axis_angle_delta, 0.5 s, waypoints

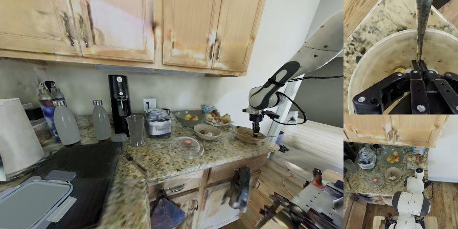R 420 -171 48, -18 -11 -98, -58 82 1, 6. Camera 83 654 392, 87 -38 -31, -38 -92 4

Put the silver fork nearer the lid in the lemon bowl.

position: 2.1 -0.7 0.0; rotation: 0.10 -0.93 -0.36 1.9; gripper: 2.2
